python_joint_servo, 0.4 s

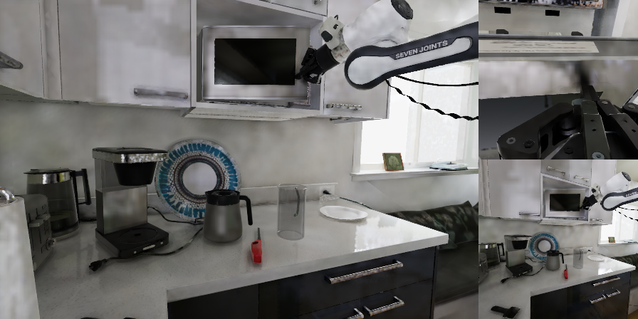R joints -16 -13 29 -100 -17 165 -69, 660 205 608, 97 12 -22, -22 -5 -97, 0. Camera -58 701 376, 93 -35 -8, -35 -94 1
arm.servo_j([-0.274, -0.227, 0.511, -1.742, -0.296, 2.887, -1.198])
arm.gripper.move(0.000)

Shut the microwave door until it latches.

arm.servo_j([-0.367, 0.165, 0.627, -1.332, -0.691, 2.871, -0.987])
